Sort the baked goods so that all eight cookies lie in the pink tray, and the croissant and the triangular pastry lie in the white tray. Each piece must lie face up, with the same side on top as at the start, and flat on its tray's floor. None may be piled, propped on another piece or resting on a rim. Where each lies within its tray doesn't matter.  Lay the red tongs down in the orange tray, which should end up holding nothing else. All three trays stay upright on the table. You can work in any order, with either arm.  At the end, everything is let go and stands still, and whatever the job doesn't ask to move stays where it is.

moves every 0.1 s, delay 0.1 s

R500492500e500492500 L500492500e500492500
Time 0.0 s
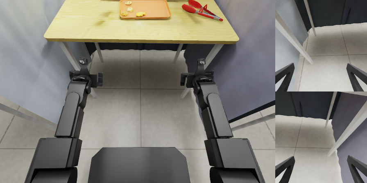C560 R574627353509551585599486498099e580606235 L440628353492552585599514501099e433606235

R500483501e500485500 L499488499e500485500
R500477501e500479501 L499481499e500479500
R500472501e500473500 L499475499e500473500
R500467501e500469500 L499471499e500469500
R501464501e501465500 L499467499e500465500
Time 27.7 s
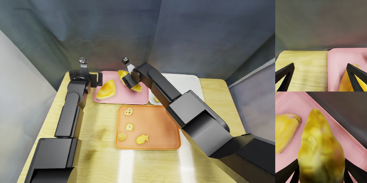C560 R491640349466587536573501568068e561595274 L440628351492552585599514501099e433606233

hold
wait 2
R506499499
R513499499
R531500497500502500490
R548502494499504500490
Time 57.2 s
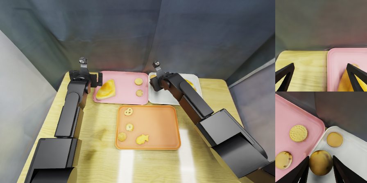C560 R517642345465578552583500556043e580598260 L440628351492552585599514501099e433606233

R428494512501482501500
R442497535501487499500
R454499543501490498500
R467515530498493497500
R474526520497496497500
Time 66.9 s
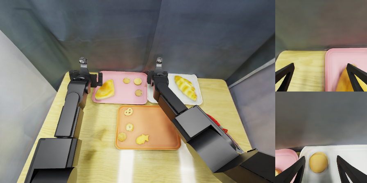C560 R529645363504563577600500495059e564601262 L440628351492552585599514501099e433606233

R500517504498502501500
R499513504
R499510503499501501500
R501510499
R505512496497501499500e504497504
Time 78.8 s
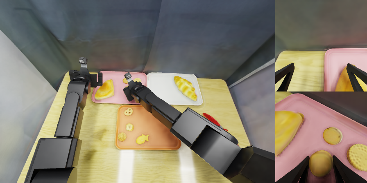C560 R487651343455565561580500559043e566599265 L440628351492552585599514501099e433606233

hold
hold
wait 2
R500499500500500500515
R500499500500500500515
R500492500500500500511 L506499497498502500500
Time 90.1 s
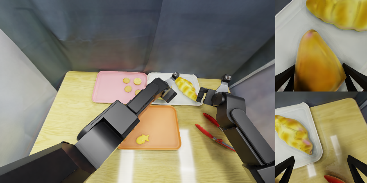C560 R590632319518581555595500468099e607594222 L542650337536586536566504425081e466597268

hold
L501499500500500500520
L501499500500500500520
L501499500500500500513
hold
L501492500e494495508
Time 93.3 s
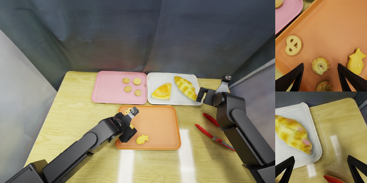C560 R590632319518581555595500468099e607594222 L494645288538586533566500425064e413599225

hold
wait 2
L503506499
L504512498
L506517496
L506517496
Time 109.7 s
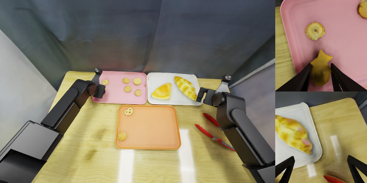C560 R590632319518581555595500468099e607594222 L452649336513590542595500470037e412596245

L507507495
L507507495
L507506495
L507506495
L505505496
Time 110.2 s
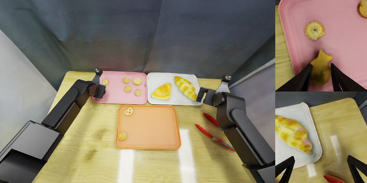C560 R590632319518581555595500468099e607594222 L453649336514590542595500470037e413596245

L503504497
L502503497
L502501498
L501500498
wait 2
L501500499500500500515
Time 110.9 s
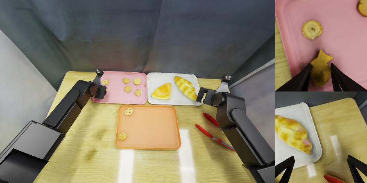C560 R590632319518581555595500468099e607594222 L453650335514590541595499469037e413596245

L500500499500500500515
L501494499500501500510
L500488499
L505474496
L511461493
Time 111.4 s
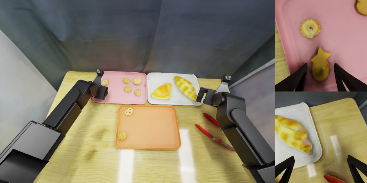C560 R590632319518581555595500468099e607594222 L454648333514591539595499469050e414597244

L532466481505503499505
L547478471507504499505
L562493459504506497507
L568496458504507496505
L555495466504504497505
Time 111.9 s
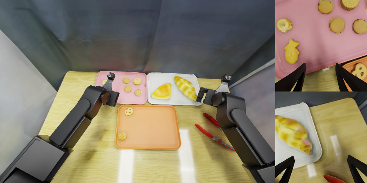C560 R590632319518581555595500468099e607594222 L475640319516589544593501464057e420601236

L547497470503503497500
L533505479502503498500
L523512485
L507514494
L502514497
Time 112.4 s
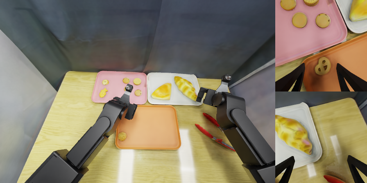C560 R590632319518581555595500468099e607594222 L491642309521586546592499460059e429605229

L498509499e503501495
L498504499
L498501500
L494500503
L493500504
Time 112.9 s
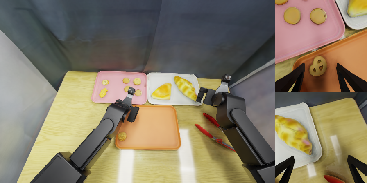C560 R590632319518581555595500468099e607594222 L493645308521587545591499459059e430606228

L493500504
L495500502
L497500501
L498500501
L498500501
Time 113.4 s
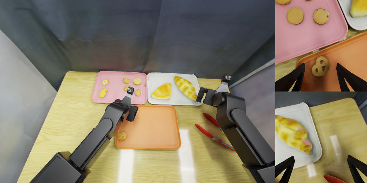C560 R590632319518581555595500468099e607594222 L491645309520587546592499461059e430606228

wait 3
L500505499
L501511497
L501516496
L501518495
L503514496
L504509496
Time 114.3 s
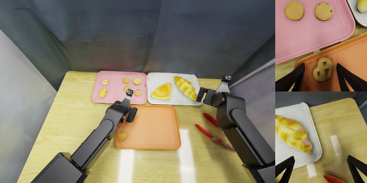C560 R590632319518581555595500468099e607594222 L490650309519586547592500461059e430606227

L505504496500500499495
L505502497500500499495
L506501496499501499492
L505500497499501499492
L504500497500500499492
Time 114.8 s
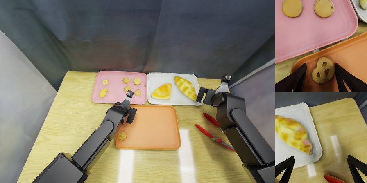C560 R590632319518581555595500468099e607594222 L491652309520586547592500461049e431606227

L504500498500500499492
L504500497499501500492
L503500498499501500492
L501500499500500500492
L501500500500500500495
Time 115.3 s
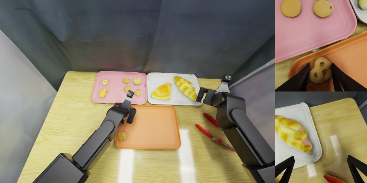C560 R590632319518581555595500468099e607594222 L491652309520586547592500461040e431606227

L502500499500500500495
L501495499500500500506
L501490499
L501478500
L500469501
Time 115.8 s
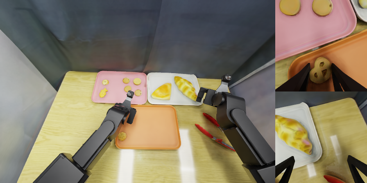C560 R590632319518581555595500468099e607594222 L491651307519588544592500461040e431606227

L501467504503501499500
L501473505503501499500
L498484505503500500500
L497490505503500500500
L497494504
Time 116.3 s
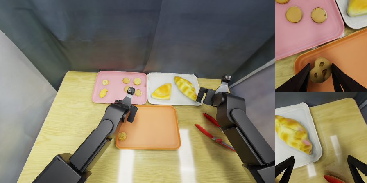C560 R590632319518581555595500468099e607594222 L492643307520587545592499461040e431606227

L497494504
L497494504
L497494504
L497495503
L498496503
L499497503
L499497503
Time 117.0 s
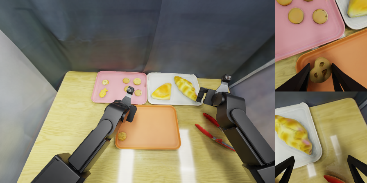C560 R590632319518581555595500468099e607594222 L492642307520587545592499461040e430606227

L499498502
hold
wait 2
L496499507
L493499513
L483499530500498500500
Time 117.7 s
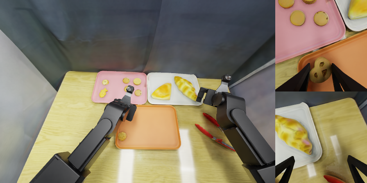C560 R590632319518581555595500468099e607594222 L491641309520586546592500460040e430606229

L474501543499496500500
L463502558500494501500
L461503562499494501500
L462506557498494502500
L465507552498494501500
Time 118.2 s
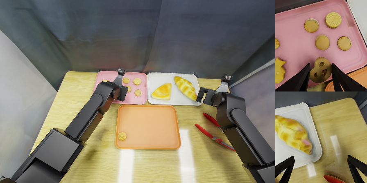C560 R590632319518581555595500468099e607594222 L478638336518585549593500464040e427602246

L473516538497495500500
L476523530497496501500
L485530513497497500500
L491532502497497500500
L498526495496499499500
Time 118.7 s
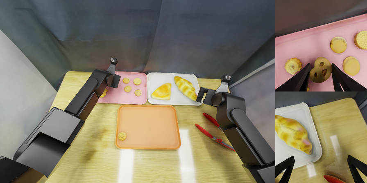C560 R590632319518581555595500468099e607594222 L470644350516585550595501468040e426598257

L500520494497499499500
L503511496
L505507495
L506506495
L506506495
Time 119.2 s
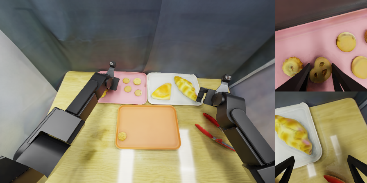C560 R590632319518581555595500468099e607594222 L468649350515585550595501468040e426598257

L505506495
L505505496
L504504497
L502503497
L500502498
L500502498
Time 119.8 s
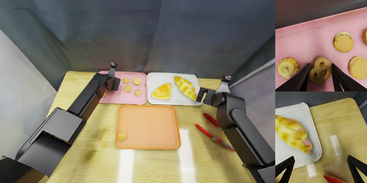C560 R590632319518581555595500468099e607594222 L470650349516586549595500468040e427598257

L499501498
hold
hold
hold
hold
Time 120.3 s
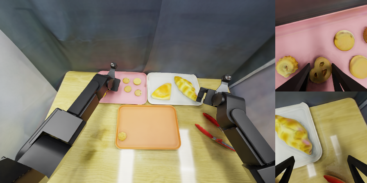C560 R590632319518581555595500468099e607594222 L470650349516586548595500469040e427598256

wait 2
L500499501500500500515
L500499500500500500515
L500492501500500500510
L500486501
L502472494501504500500
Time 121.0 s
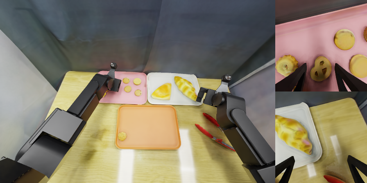C560 R590632319518581555595500468099e607594222 L470650348516587547595499469053e425598255

L503461486502507500500
L505469463503515501500
L508483443502522501500
L510496428501527502505
L514498427501531501505
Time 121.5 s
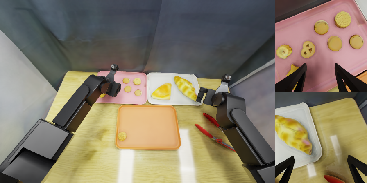C560 R590632319518581555595500468099e607594222 L474640328529586541582499443054e415597245

L515496430501533501505
L512497432501533502500
L514499430500531501500
L514500429500530501500
L513501435500524501500
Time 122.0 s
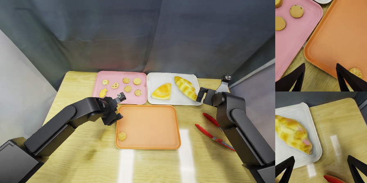C560 R590632319518581555595500468099e607594222 L482639294548586520540499408058e402591235

L509503444500519502500e490494484
L507510457500513501500
L505516469500508501500
L500516482499504502500
L498514491
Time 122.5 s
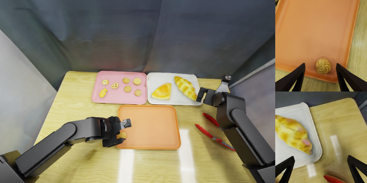C560 R590632319518581555595500468099e607594222 L487642277551585512522501402058e399589229

L497511496
L497508495
L499505495
L499504495
L499504495
L499504495
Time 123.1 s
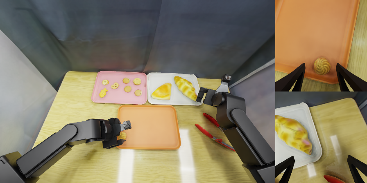C560 R590632319518581555595500468099e607594222 L486644277550586512522501402058e399589229

L499503497
L498502498
hold
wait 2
L499506500
L498513501
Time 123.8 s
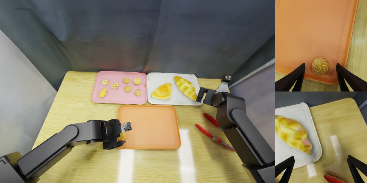C560 R590632319518581555595500468099e607594222 L486645276550586512521501402058e399590229

L498517500
L499518500
L502512500
L502508500
L502504501500500500495
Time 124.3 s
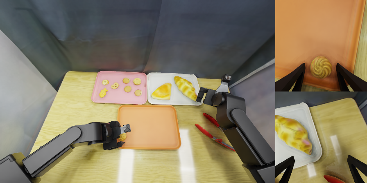C560 R590632319518581555595500468099e607594222 L485652276550586511521501402058e400590229

L501504500499500500495
L501503500499500500492
L500503501500499501492
L500503502500499501492
L499503502500499501492
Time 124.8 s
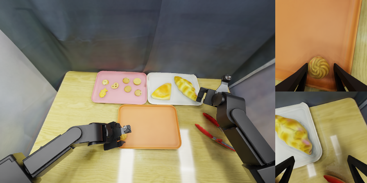C560 R590632319518581555595500468099e607594222 L486652276551586511519501402045e400590229

L499503502500499501492
L498503503500499501492
L498503503499499501492
L498503503499499501495
L498503503500499501495
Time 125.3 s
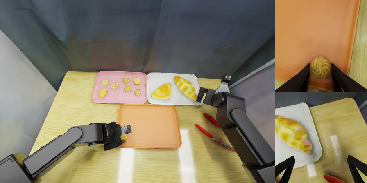C560 R590632319518581555595500468099e607594222 L486652276551586511519501402038e400590229

L498498503500499501506
L498494503
L498481503
L500469503
L501468505
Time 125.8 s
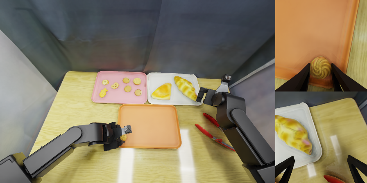C560 R590632319518581555595500468099e607594222 L485649274548587508519499402038e400590229

L500474507502499498500
L500485506
L498490507
L498493507
L498493507
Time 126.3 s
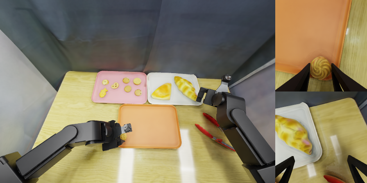C560 R590632319518581555595500468099e607594222 L486644274549587509519499402038e398589229

L498493507
L498493507
L499494505
L499496503
L500497502
L499499501
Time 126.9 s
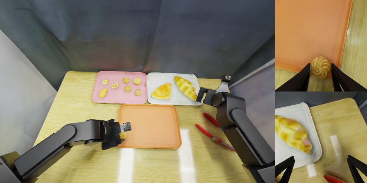C560 R590632319518581555595500468099e607594222 L485643275549586510520500402038e398589229

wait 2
L498499508501499500500
L497498514501498500500
L492498533500491500500
L488499549500484500500
L483502564501475501500
